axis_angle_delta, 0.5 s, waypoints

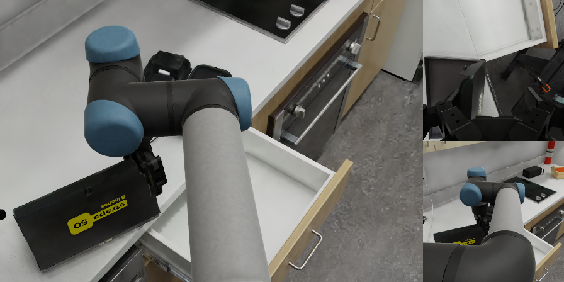R 443 149 173, -10 -7 -99, -82 -56 12, 85. Camera -118 38 952, 64 -1 -77, -2 -100 0

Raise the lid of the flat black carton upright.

position: -2.4 -2.2 0.9; rotation: 0.53 -0.85 -0.04 6.0; gripper: 6.7
